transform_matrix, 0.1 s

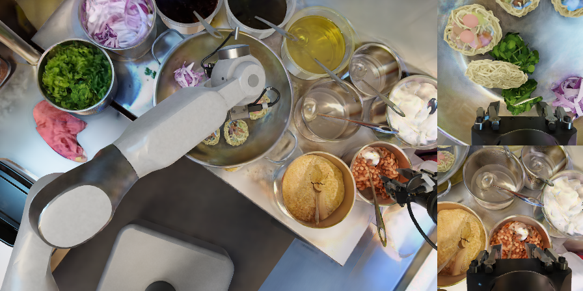R 604 -354 183, 28 10 -95, 63 -77 11, 38. L 750 68 33, 35 13 -93, -51 86 -7, 58. Camera 448 54 949, 11 -5 -99, 33 -94 8
right matrix: 0.721 0.634 0.281 0.604 0.636 -0.766 0.096 -0.354 0.276 0.109 -0.955 0.183; gripper: 0.038
left matrix: -0.788 -0.506 0.350 0.750 -0.494 0.860 0.131 0.068 -0.367 -0.070 -0.928 0.033; gripper: 0.058

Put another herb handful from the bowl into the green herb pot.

right matrix: 0.720 0.634 0.281 0.604 0.636 -0.766 0.097 -0.355 0.277 0.109 -0.955 0.183; gripper: 0.039
left matrix: -0.788 -0.506 0.350 0.751 -0.494 0.860 0.130 0.069 -0.367 -0.071 -0.928 0.033; gripper: 0.053
